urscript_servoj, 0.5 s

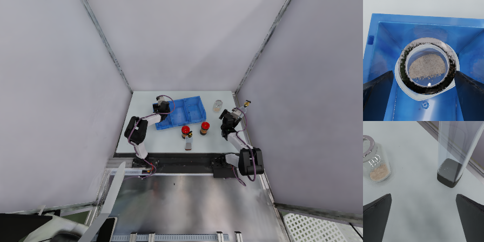R joints 4 65 27 18 37 17, 336 -372 155, 80 -53 -28, -57 -82 -8, 88. L joints -24 103 60 6 -36 -21, 454 211 105, 83 29 -48, 31 -95 -3, 81. Camera -196 20 977, 52 1 -86, 1 -100 0
servoj([0.0677, 1.1312, 0.4667, 0.3064, 0.6379, 0.3051]) # right
rq_move(0) # right
servoj([-0.4151, 1.7957, 1.0492, 0.1067, -0.6323, -0.3687]) # left
rq_move(20) # left

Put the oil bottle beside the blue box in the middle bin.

servoj([0.1257, 1.2995, 0.6284, 0.3037, 1.0213, 0.3528]) # right
servoj([-0.3155, 1.5342, 0.9612, 0.0549, -0.5239, -0.2578]) # left
rq_move(0) # left
